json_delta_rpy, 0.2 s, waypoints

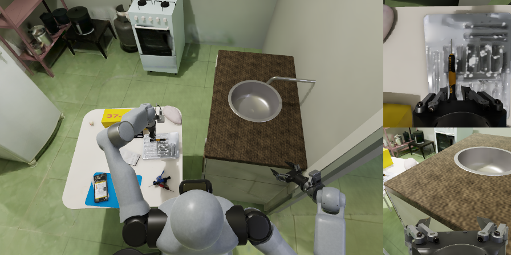R 294 -435 242, 74 34 -58, 41 -91 -1, 90. L 586 241 56, -1 0 -100, -100 -3 1, 26. Camera -110 8 1317, 52 -1 -85, -4 -100 -2

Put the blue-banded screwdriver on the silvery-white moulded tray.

{"left": {"position": {"x": -28.4, "y": 0.1, "z": 25.5}, "rotation": {"roll": 0.1, "pitch": -0.4, "yaw": 1.5}, "grip": 0.30}}
